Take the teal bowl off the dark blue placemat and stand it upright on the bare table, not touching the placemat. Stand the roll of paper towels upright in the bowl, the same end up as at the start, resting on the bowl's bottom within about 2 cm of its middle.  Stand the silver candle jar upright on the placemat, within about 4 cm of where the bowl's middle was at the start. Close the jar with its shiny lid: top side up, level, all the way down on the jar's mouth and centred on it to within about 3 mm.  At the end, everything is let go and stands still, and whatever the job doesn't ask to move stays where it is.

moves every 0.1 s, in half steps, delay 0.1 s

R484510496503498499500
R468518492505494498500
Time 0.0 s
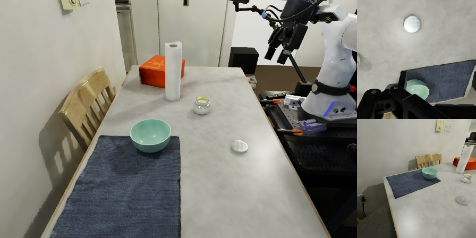C536 R571561400472593478497477403088e699476451

R442532485508490498495
R421540478512486495495
R413542476514486496500
R403546473514484494500
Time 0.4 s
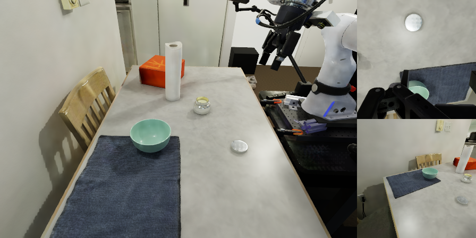C536 R565566398474595481501480402083e689472449

R398546475514484494500
R394548473514484494500
R412536478512486495500
R413536476512486495493
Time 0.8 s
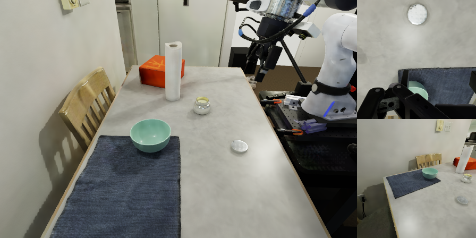C536 R553573395478596486507487401083e671468444

R410536477512484495493
R402540475512484495494
R418534479508488498500
R415538477509488496500
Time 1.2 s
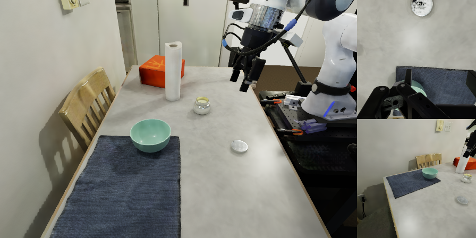C536 R543579393481598490513492401076e656467440

R412538478511486497500
R405542474512486495500
R421534478509490496500
R419536477510492494492
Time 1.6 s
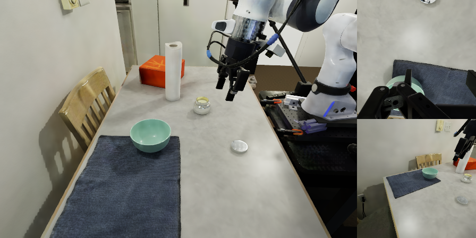C536 R534584390482598493520497402076e643469439

R416538478513490493492
R410540477514490491494
R426532481511492492500
R424536477511492492500
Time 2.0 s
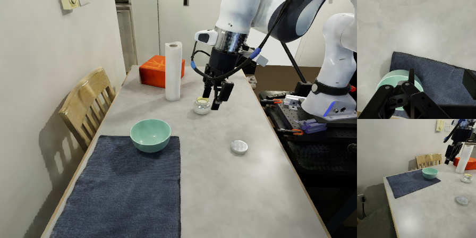C536 R522591388485599498526502403068e628475436

R419540477513490493500
R411542475515490492500
R426534481513492493500
R422540481513492493492
